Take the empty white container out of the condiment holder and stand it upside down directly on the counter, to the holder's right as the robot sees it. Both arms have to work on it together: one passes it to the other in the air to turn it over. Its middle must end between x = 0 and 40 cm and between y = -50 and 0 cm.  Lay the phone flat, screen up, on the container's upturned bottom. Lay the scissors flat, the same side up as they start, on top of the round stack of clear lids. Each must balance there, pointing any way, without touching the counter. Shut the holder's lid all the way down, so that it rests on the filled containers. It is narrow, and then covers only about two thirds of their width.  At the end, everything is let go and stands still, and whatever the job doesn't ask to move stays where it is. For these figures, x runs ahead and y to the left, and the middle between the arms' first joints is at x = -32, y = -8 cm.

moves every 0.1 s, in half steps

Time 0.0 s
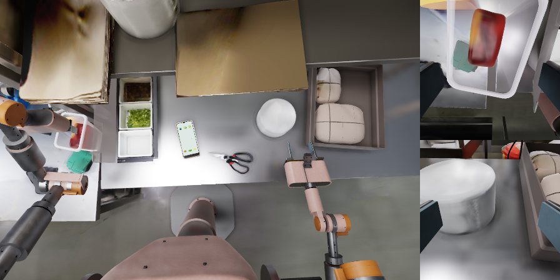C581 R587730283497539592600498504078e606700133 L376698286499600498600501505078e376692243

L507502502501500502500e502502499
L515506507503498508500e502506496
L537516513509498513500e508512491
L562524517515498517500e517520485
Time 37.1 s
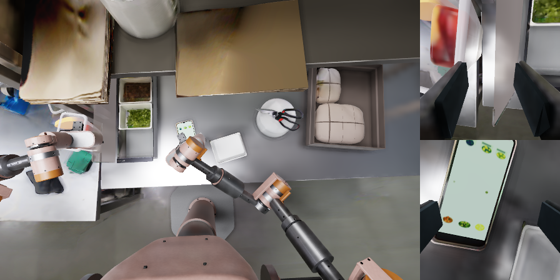C581 R481741285505593535584477549078e546704230 L395704281485597517599514505037e334662244

R486500515490512507500
R484504512487516509500e500474544
R486502515489514508500
R489500513490514507500
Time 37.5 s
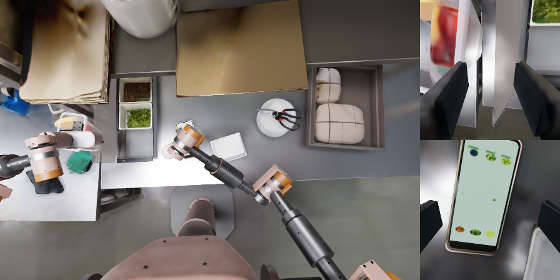C581 R478742287503596527590486542078e546700237 L395704281485597517599514505037e334662244

R489502508490516507500e500480527
R489502508490514507500e501480529
R493500508492508506500
R492500506489514508500
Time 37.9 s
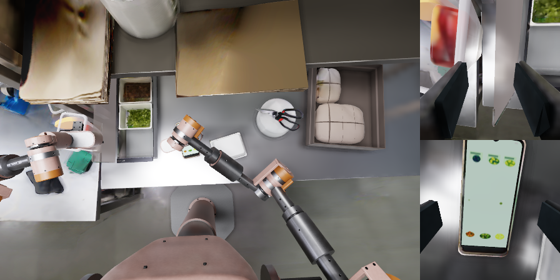C581 R476742288500598520594493533078e546697241 L395704281485597517599514505037e334662244

R492502506484524512500
R492502503489514508500e507486522
R496500501e509490518
hold
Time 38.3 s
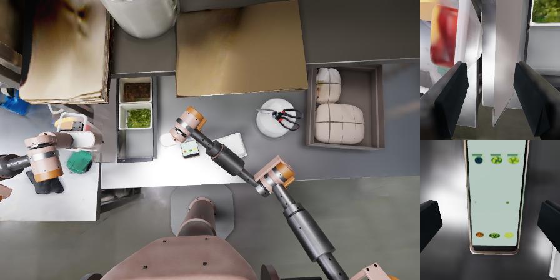C581 R474742289497599514597500525078e547695243 L395704281485597517599514505037e334662244

hold
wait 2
R504514499497500510500
R510526500495500516500
R510520500495502511500
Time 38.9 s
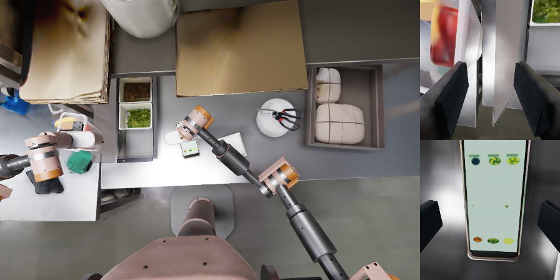C581 R476745290491599512597506524078e551698243 L395704281485597517599514505037e334662244

R510518500497502510500e540510508
R509520498497500512500e547512510
R510518500498498511500
R508512504500500507500
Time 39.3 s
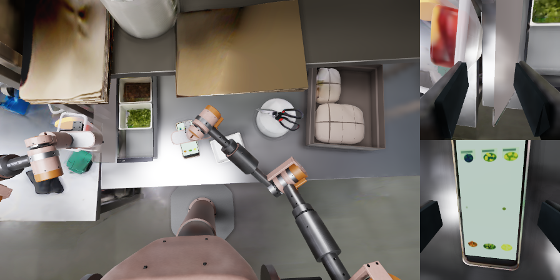C581 R477748290483598511596514524078e558700243 L395704281485597517599514505037e334662244

R503510500
R500510500e514496512
R500512500e516494515
R503514500
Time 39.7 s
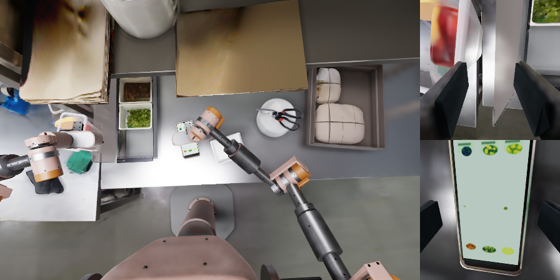C581 R477751289482598510596515524078e560701244 L395704281485597517599514505037e334662244

R500512500
R500508500
Re507494510
Re507494510
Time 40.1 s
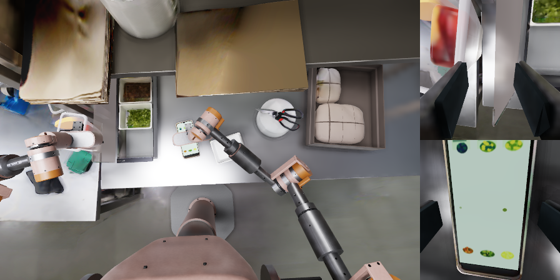C581 R477752289482598510596515524078e561700244 L395704281485597517599514505037e334662244

hold
hold
hold
R499508498
R498516497
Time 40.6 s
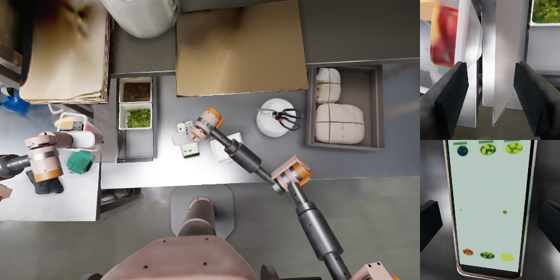C581 R477752290482598511596515524078e561700245 L395704281485597517599514505037e334662244

R499516498
R499514498
R493510498e502492513
R488506497e497486517
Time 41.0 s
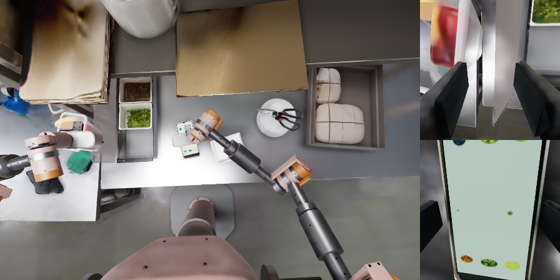C581 R476756288482598510596515524078e561700245 L395704281485597517599514505037e334662244

R493506498501498492500
R496506501502500486500
R494506499504500485500
R496506498505500486500
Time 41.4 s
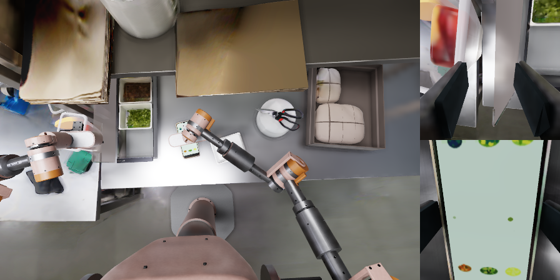C581 R476757289491599512597506524078e557697247 L395704281485597517599514505037e334662244

R496506498503500488500
R497504500502500489500
R499502498501500494460
R499500498500500497460
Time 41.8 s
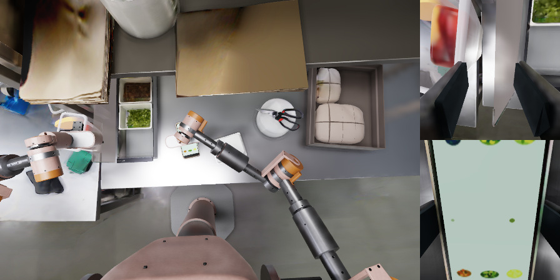C581 R476758289497599514597499524074e553695247 L395704281485597517599514505037e334662244

R500500500500500500460
R500502500500500500460
R500500500500500500460
R500486500
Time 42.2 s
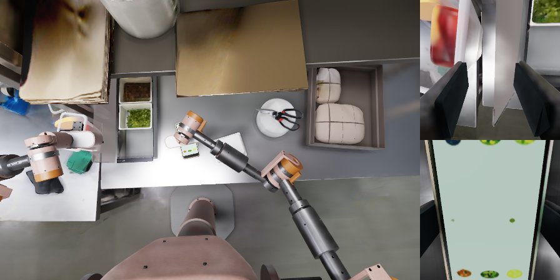C581 R476758289498599514597499524074e553695248 L395704281485597517599514505037e334662244

R500472500
R500440500
R503414500
R508406501
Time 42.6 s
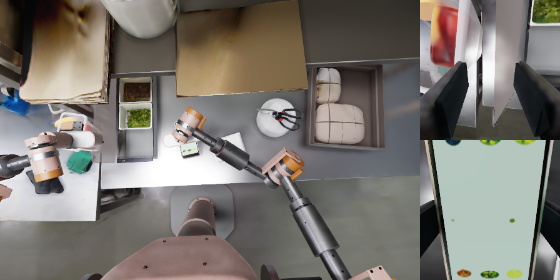C581 R476745288498599513597499524074e553692251 L395704281485597517599514505037e334662244

R514410499
R510448500
R501484502
hold
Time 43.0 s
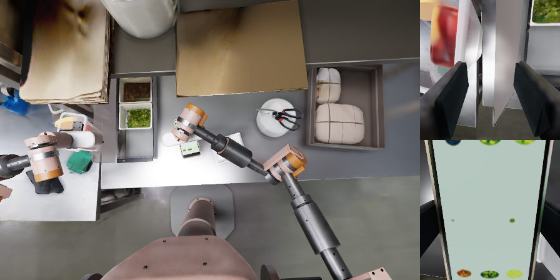C581 R477735288497599514597499524074e554690253 L395704281485597517599514505037e334662244

hold
R530500493
R559502486
R567500486
R567502486
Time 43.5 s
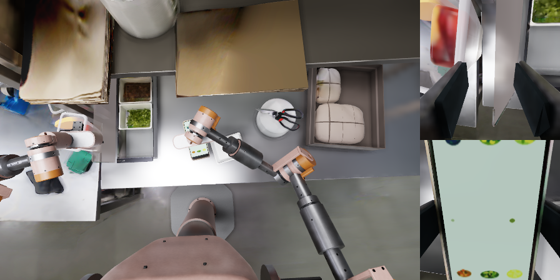C581 R488735286497599514597499524074e562693253 L395704281485597517599514505037e334662244

R567502483
R565500484
R568500485
R568500485
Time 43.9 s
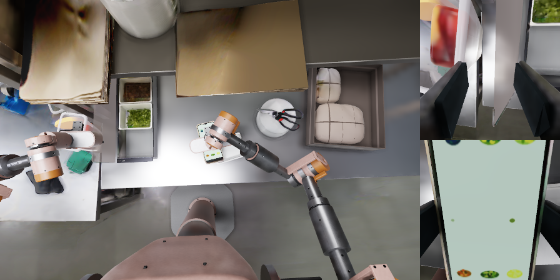C581 R502735283497599514597499524074e574698251 L395704281485597517599514505037e334662244

R567502486
R567502486
R570500484
R565500484
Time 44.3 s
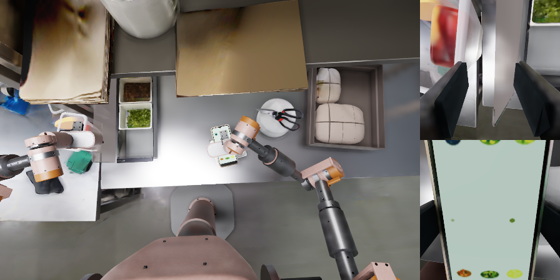C581 R516735279497599514597499524074e586701248 L395704281485597517599514505037e334662244

R537510493
R512520499
R503518500
R500514500e498510487
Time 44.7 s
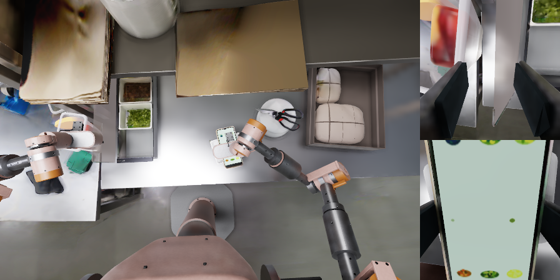C581 R520738279498599514597499523074e591702245 L395704281485597517599514505037e334662244

R500508500e497508490
R502506499
R499502498500500500514
R499500498500500500505
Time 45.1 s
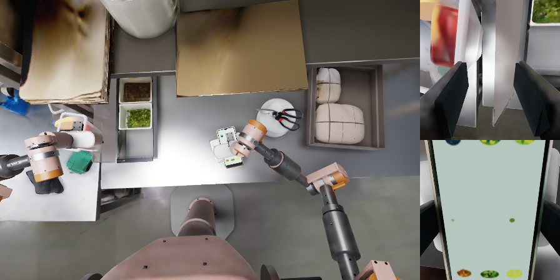C581 R520740279498599514597499523078e590703244 L395704281485597517599514505037e334662244

hold
hold
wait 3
R500494500
R500488500
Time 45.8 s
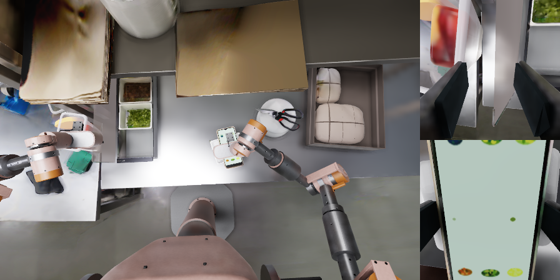C581 R520739278498599514597499523079e590703244 L395704281485597517599514505037e334662244

R500480500
R500474500
R499452496
R501434494
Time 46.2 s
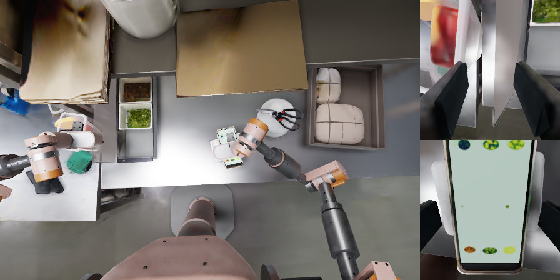C581 R520732278498599514597499524079e588702247 L395704281485597517599514505037e334662244

R500458497
R498488501
hold
hold
L499512498
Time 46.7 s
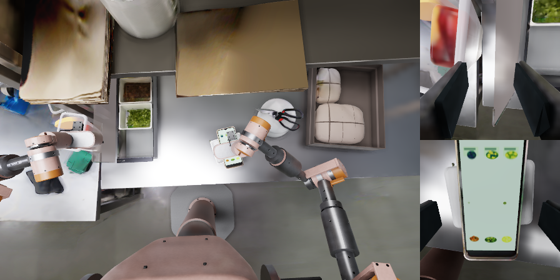C581 R520727278497599515597499524079e587700249 L395704281485597517599514505037e335663243

L499524498
L497530500e514552482
L498526501e521560482
L506526498
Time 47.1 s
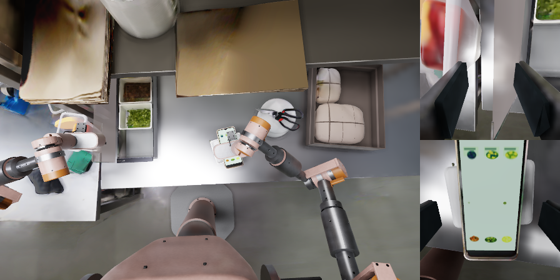C581 R520727278497599515597499524079e587700249 L395710281485597517599514505037e337670241

L509528498
L507528500e518542484
L504518499e522544486
L514506499
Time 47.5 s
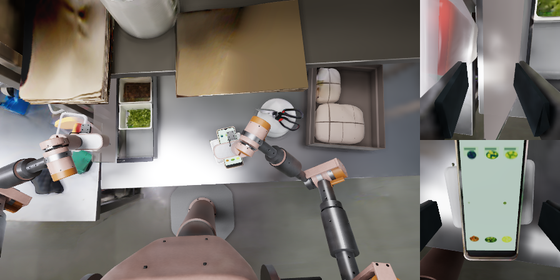C581 R520727278497599514597499524079e587700249 L397714281486598517599514505037e340677239

L524498499
L528496502
L524496502e541530505
L526498501e548536505
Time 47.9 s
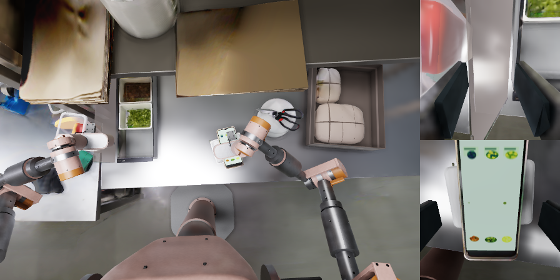C581 R520727278497599514597499524079e587700249 L401713281484597517599515505037e346680241

L530502500500500500500
L531504502500502503500
L526502501
L526504501499500506500e549526506
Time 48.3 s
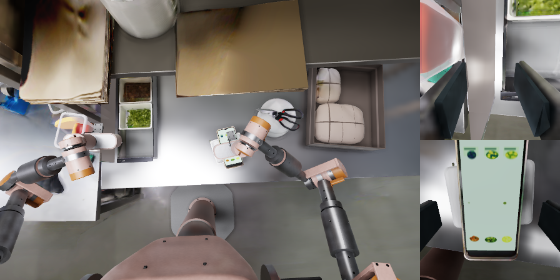C581 R520727278497599514597499524079e587700249 L406714281483597517599517504037e354683243

L526508501500500510500e562532507
L528510502500500510500
L526508501499500508500
L523512501500500510500e551520502
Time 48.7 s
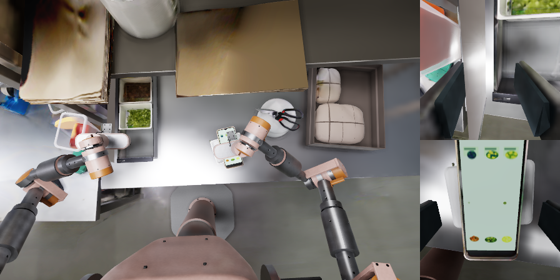C581 R520727278497599514597499524079e587700249 L411715282476596517597524504037e364687245

L523514501499500513500e556528496
L524518499498500511500
L522514499499500508500
L518516501500500510500e541520492
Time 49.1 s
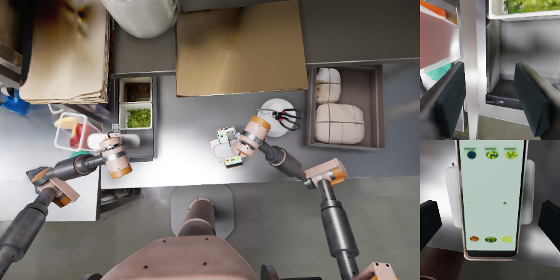C581 R520727278497599514597499524079e587700249 L416718282468593516595531504037e373690245

L518520501500500510500e548526487
L520522497500500510500
L517518500499500508500
L513520501499500508500
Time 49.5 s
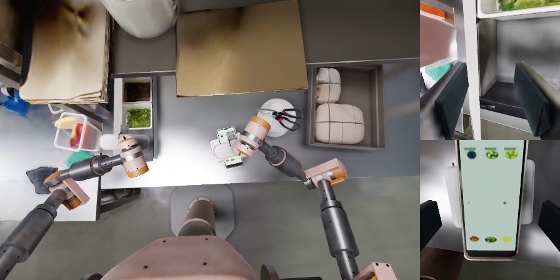C581 R520727278497599514597499524079e587700249 L419722282462591516592538504037e381693244

L513522501498500511500e540522483
L514524499498500511500e545526480
L516522498500498507500
L512522499500500507500
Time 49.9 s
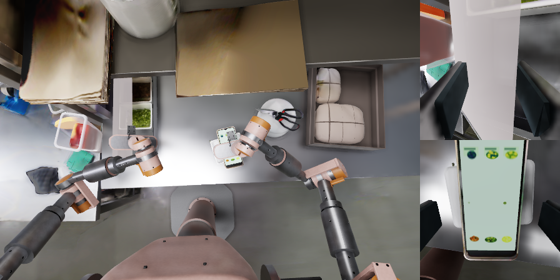C581 R520727278497599514597499524079e587700249 L422727282455588515589545504037e387696242

L510526500500500510500
L510526500498500511500e533518481
L507522500499500508500e535522477
L506522498500498507500
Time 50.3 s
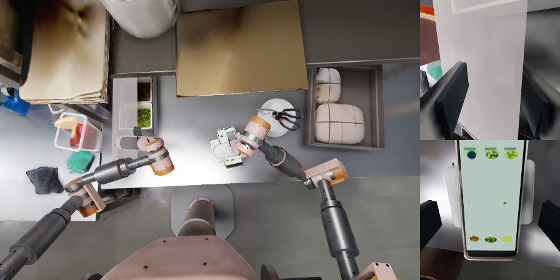C581 R520727278497599514597499524079e587700249 L424732283450585515586550504037e392699239

L503524498499500508500
L502520499499500508500
L500514500e519516481
L507500500e526516481
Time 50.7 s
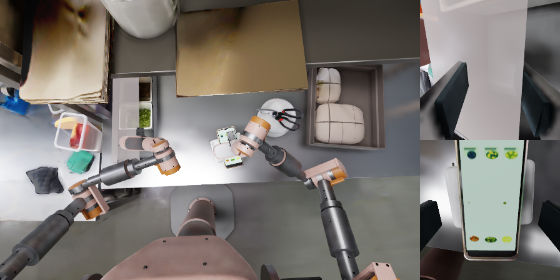C581 R520727278497599514597499524079e587700249 L424735283446583515584554503037e395700237

L516490498
L520482500
L518478501
L518478501
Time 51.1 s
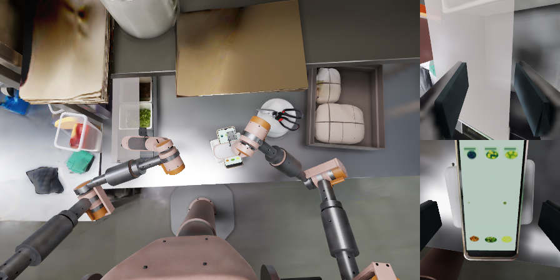C581 R520727278497599514597499524079e587700249 L428732282446583515584554504037e400700237

L516478501e528500497
L514476502e529500496
L516476501
L514478499
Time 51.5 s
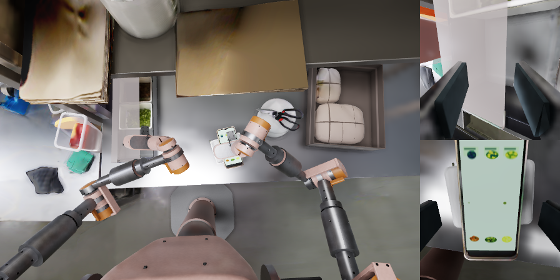C581 R520727278497599514597499524079e587700249 L431727282446583515584554503037e405699237

L507488500
L503496500
hold
hold
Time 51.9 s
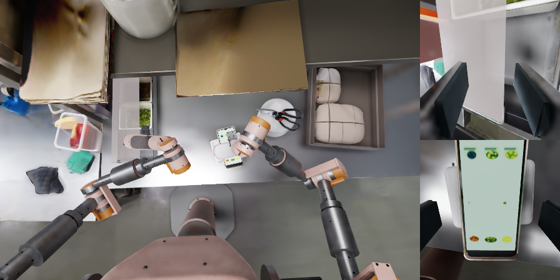C581 R520727278497599514597499524079e587700249 L431726282446583515584554503037e406698237

hold
hold
hold
hold
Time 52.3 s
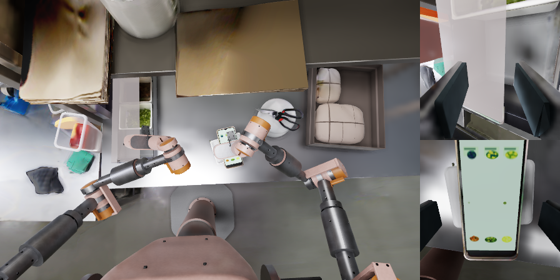C581 R520727278497599514597499524079e587700249 L431726282446583515584554503037e406698237

hold
hold
hold
hold
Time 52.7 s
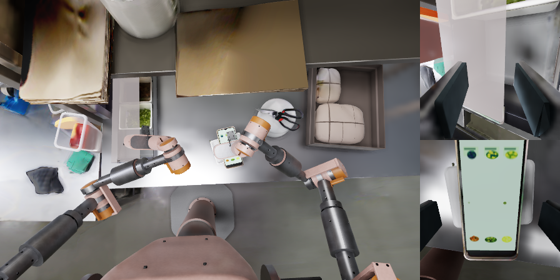C581 R520727278497599514597499524079e587700249 L431726282446583515584554503037e406698237

hold
hold
hold
hold
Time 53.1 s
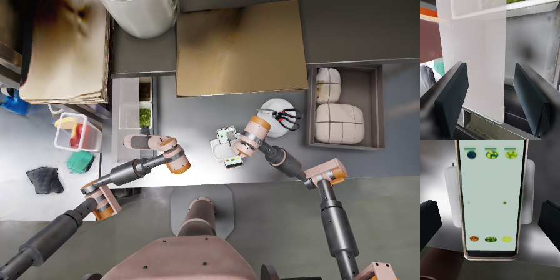C581 R520727278497599514597499524079e587700249 L431726282446583515584554503037e406698237

done
